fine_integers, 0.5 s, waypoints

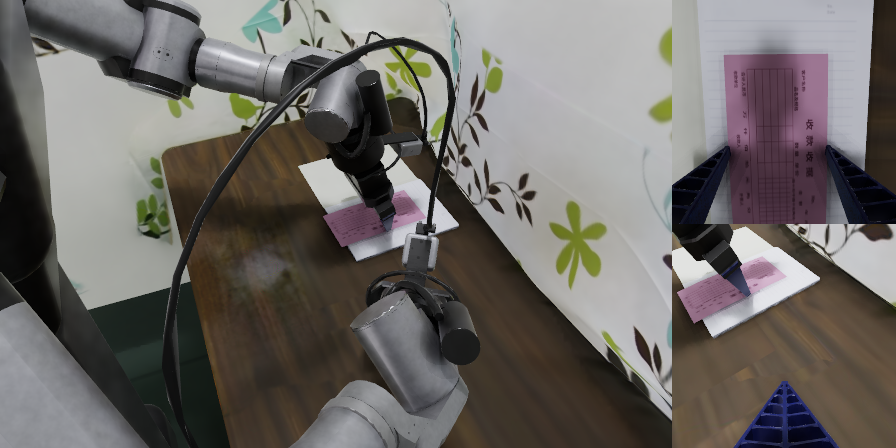R 464 -112 64, 47 67 -57, 82 -57 0, 0. L 513 101 22, 34 -1 -94, 0 -100 1, 84. Camera 163 -495 702, 28 63 -72, 91 -40 0
46441,-11249,6388,-21817,-11369,-11368,0,51303,10077,2234,30886,-10,5358,8407

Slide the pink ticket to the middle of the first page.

46424,-11223,6415,-21777,-11463,-11283,30,53192,9824,2395,30811,-148,5476,7971
